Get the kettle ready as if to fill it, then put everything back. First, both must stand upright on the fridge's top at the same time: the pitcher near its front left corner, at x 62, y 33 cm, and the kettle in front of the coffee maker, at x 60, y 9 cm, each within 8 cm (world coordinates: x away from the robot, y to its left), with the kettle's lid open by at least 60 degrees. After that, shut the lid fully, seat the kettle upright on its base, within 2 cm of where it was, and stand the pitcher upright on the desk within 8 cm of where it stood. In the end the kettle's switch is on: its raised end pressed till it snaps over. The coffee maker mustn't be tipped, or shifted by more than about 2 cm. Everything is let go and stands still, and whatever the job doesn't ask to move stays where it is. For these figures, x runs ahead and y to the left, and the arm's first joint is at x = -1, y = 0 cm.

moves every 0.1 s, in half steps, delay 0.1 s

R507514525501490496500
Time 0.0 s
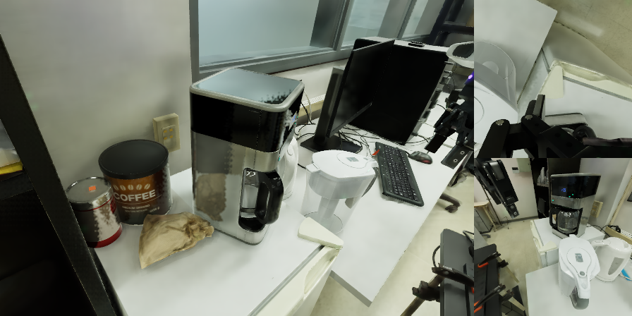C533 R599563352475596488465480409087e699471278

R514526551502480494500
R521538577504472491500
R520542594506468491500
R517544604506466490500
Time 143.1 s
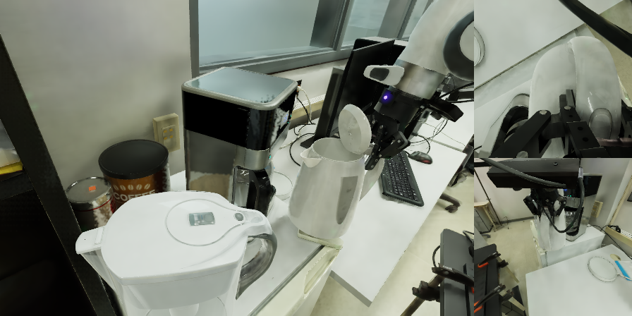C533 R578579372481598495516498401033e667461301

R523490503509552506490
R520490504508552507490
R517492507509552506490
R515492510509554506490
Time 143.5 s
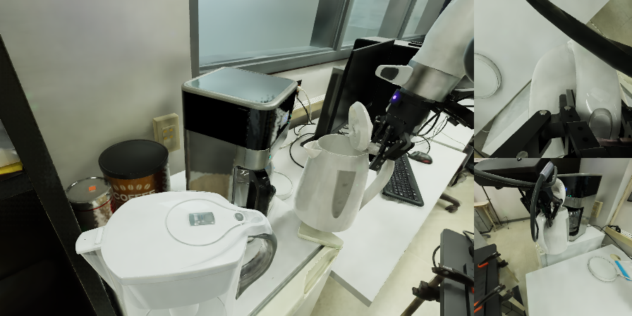C533 R583579372482598501485499401033e671461296

R512492513509554506490
R511492515510552506490
R508494518510552506490
R507494520510552506490
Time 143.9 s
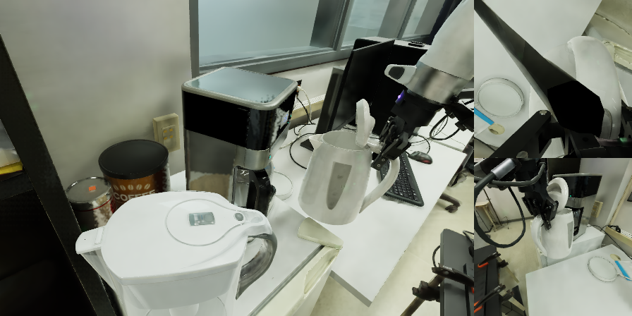C533 R586578373484598506461499408033e672461294

R504496527511552504490
R500496532511552504490
R495500545509550504490
R489504554509550506490
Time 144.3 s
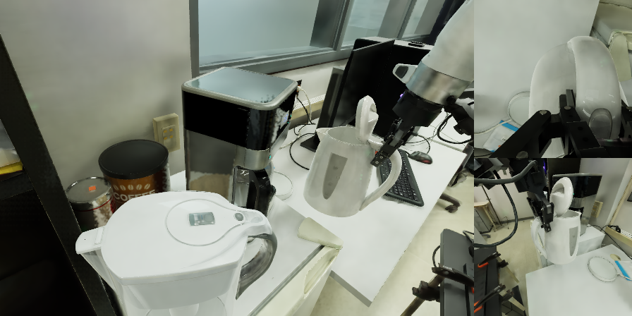C533 R588578375487598512436501423033e670461292

R476512577509550504490
R466518596509550504490
R462516584507534503490
R453522591506526502490
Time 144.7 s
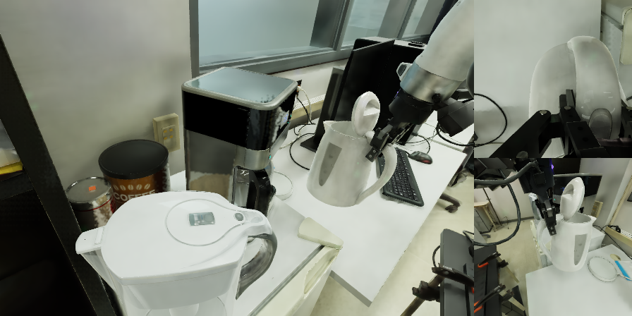C533 R589579382490598516418501443033e666461294

R449524596506522502490
R445524599507520503490
R442528606508518501490
R440532607506516500490
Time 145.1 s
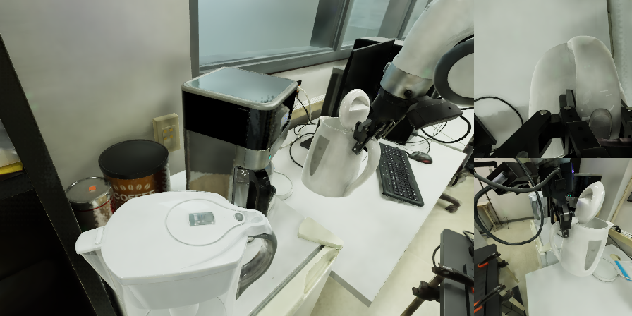C533 R585581393493598517411501455033e658462302

R439532603506514502490
R435536603506512502490
R433538602506512502490
R435538597506510500490
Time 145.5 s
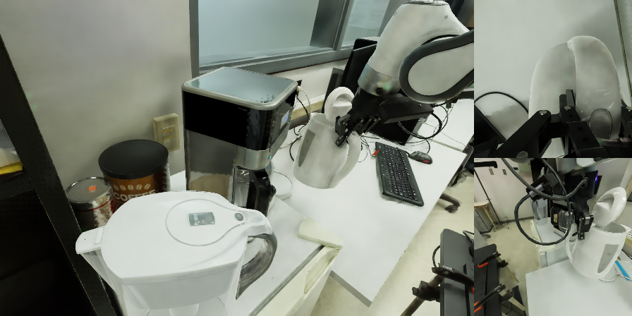C533 R578585407494598519407501465033e648465314

R430542595506508500490
R427544591504506500490
R429544586
R424550577
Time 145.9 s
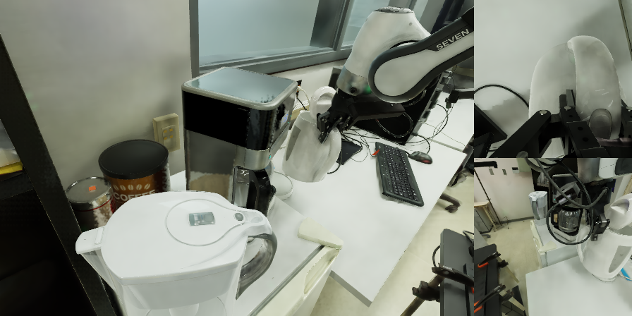C533 R571589416495598520405501469033e641470322

R418556571
R418558560
R419570552
R425578543
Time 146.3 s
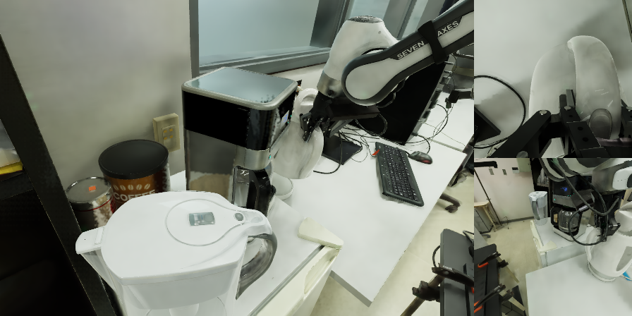C533 R562595426495598521405501470033e632477331

R436574535
R453574526
R465570518
R473564513
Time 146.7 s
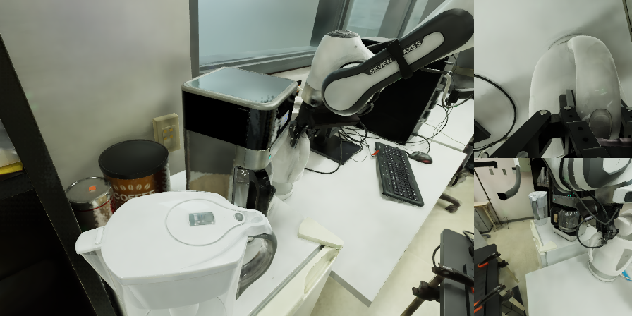C533 R556604430496598520405502470033e626484336

R476556512
R477548510
R477538510506498502490
R479534509506498502490
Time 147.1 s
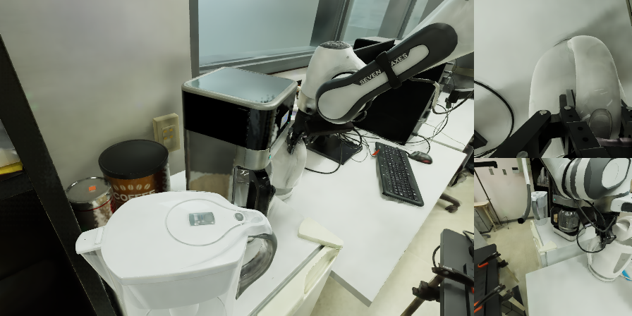C533 R556609430497598519405503470033e624487339

R480534507506498502490
R482536508506496502490
R484540509506496502490
R484540509506496502490
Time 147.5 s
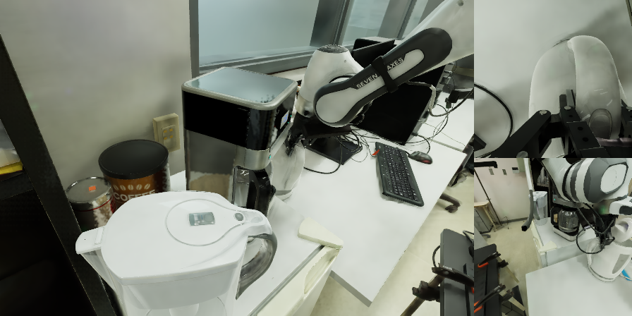C533 R555611430497598519404502471033e623488339

R484534507506496502490
R486528507506496502490
R486522507506496502490
R486518507506496502490
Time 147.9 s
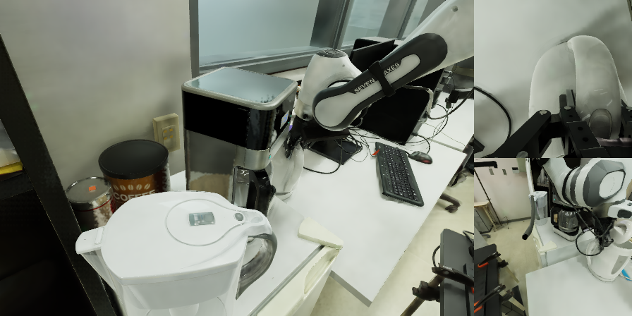C533 R555613430497598519404502471033e623489340

R486518507506496502490
R486520507506496502490
R490518504
R492516503
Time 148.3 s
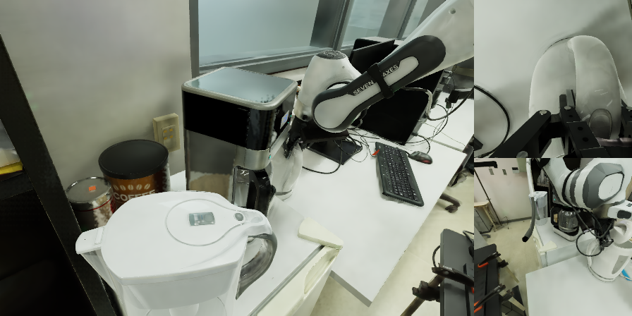C533 R554614431496598520405502470033e622490340

R495508502
hold
R501496503
R502494501
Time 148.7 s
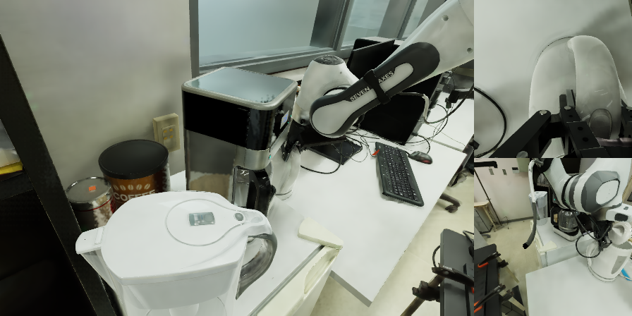C533 R553616431496598521405502469033e621491341

R503496499
R503498497
R501498496
R501498496
R501504496
R501510496
R501514496
R501520498
R501524498
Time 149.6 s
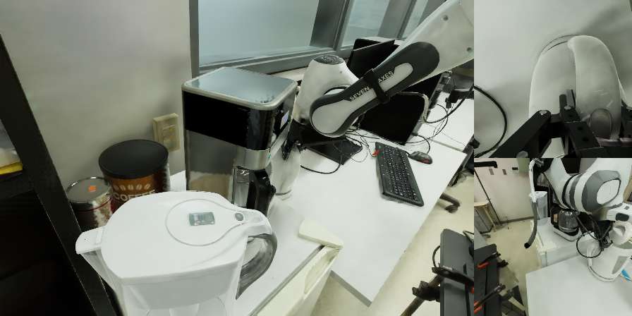C533 R553616431496598521405502470033e621492341

R498526499
R497520501
R497514501
R499510502
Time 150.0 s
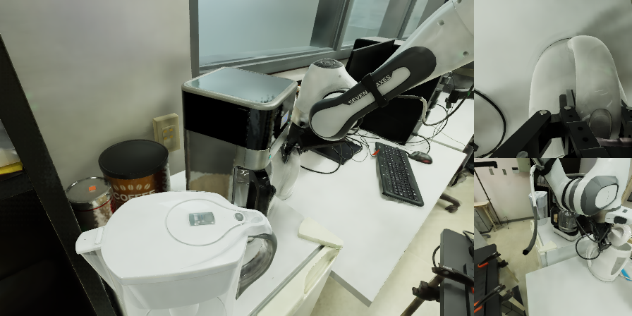C533 R553618431496598521405502469033e620493341

R499508502
R499508502
R499508502
R499508502
R499508502
R500508500
R500508500
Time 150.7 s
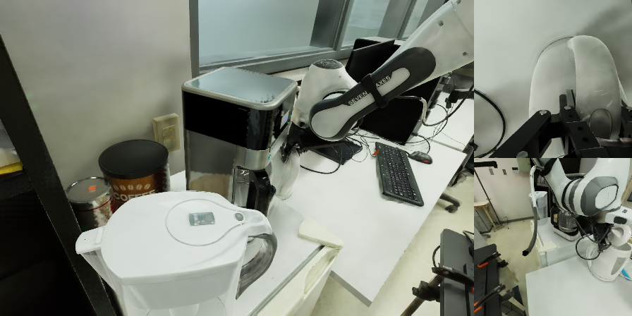C533 R553618431495598521405502469033e620493341

R500508500
R500508500500500500527
R500508500500500500527
R500506500498500499527
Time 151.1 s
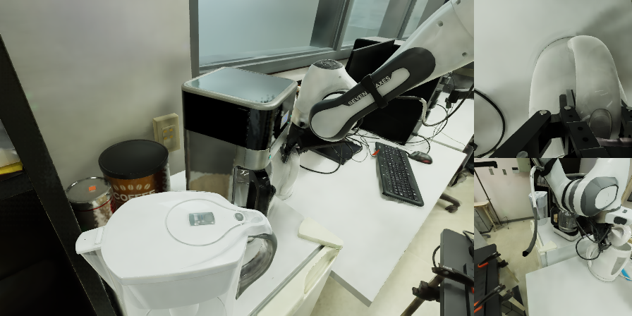C533 R553618432495598522405502469037e620493341

R501508496498500499519
R505512493497500497509
R508516490
R508514490
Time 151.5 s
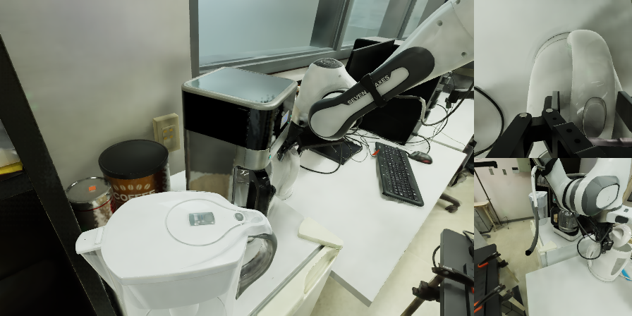C533 R552618433494597522405502469060e620493342

R506508491
R505502493
R502498494
R502496494
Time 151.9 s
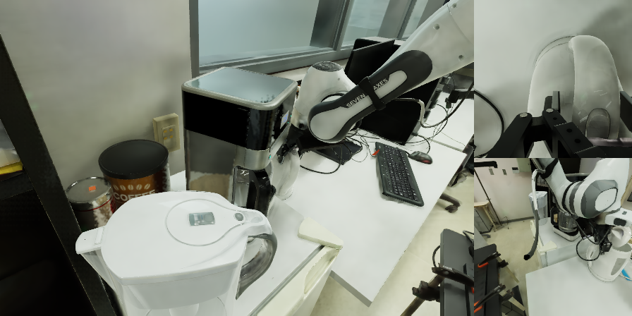C533 R552620432495598521405502469060e620494342

R502496494
R503496497
R503496499
R505472493
R506450485
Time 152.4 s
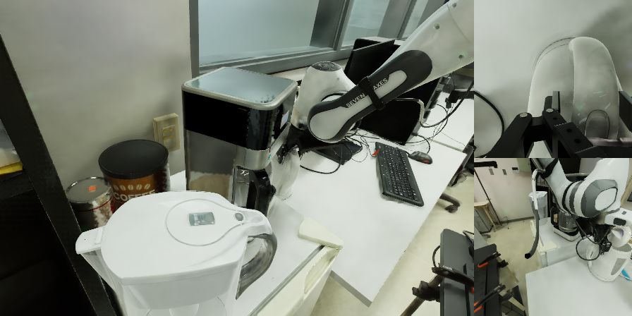C533 R553620432496598521405503469060e620493341

R508416475501502503500
R512392466
R517378457502504505500
R524374451502506505500
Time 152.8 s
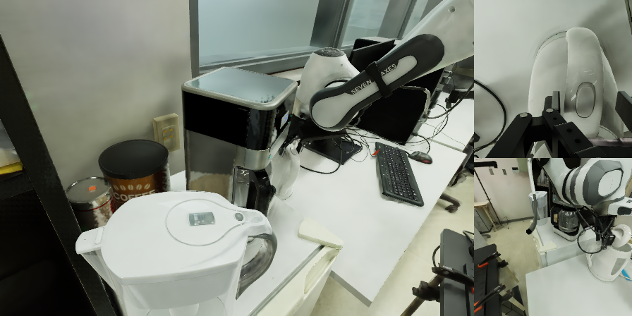C533 R551609431495597522405502469060e622489338

R526412457501504503500
R525452465
R519486473
R516504481
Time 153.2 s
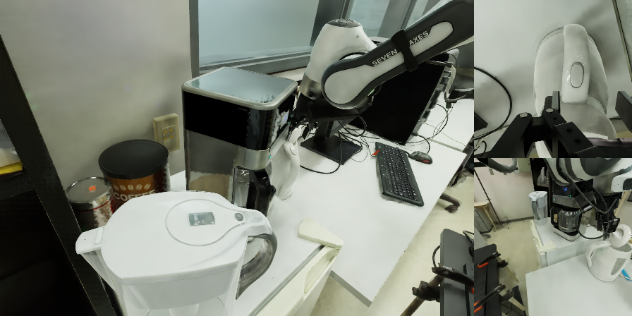C533 R553595428494597523405501469060e627481332

R512508486
R509504488
R506500491
R502496494
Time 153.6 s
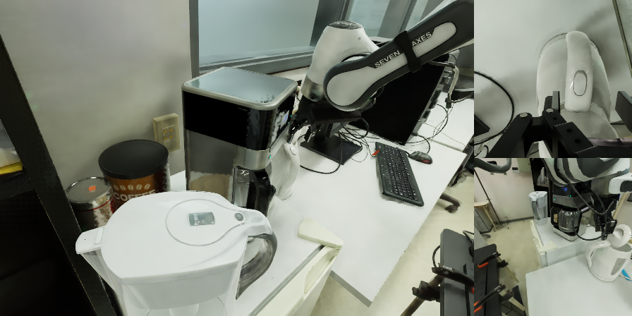C533 R554596426495597522404501471060e627480331

R501494498
R499494502
R499498504
hold
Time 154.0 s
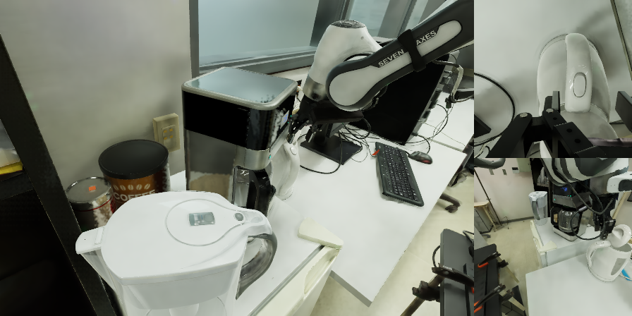C533 R554595425494597522404501471060e628479331

R499502504
R499502502
R500502504
hold
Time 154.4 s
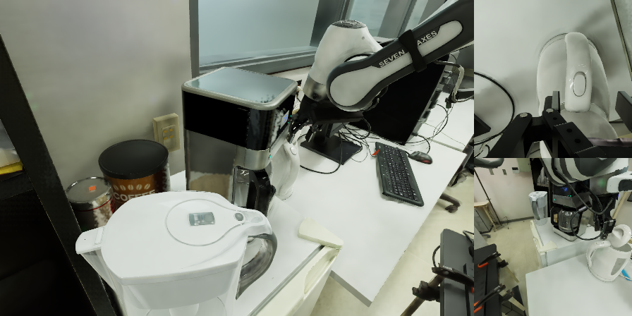C533 R554595425494597523404501471060e628479331

hold
hold
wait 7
R497490507500500500460
R496478511500500500460
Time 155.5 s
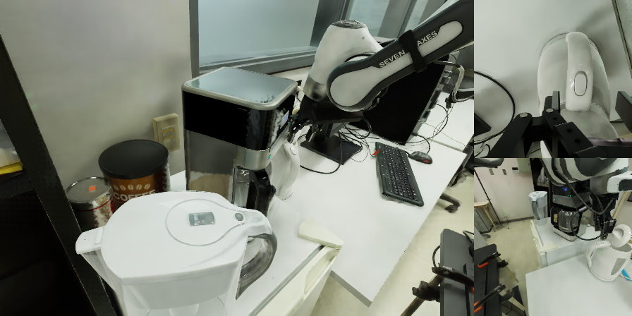C533 R555595425494597523404501471058e628479331

R493466519500500500460
R492458525500498500460
R490456537498498499464
R490456548494496498474
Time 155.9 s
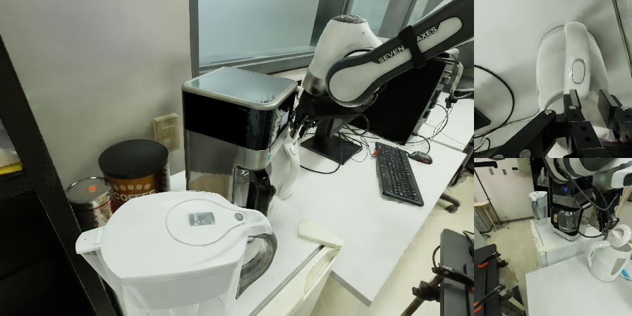C533 R553591429493596525404500471016e628479331

R485468559493494497484
R480482567493492497493
R472500571492492499500
R467514571490490498500
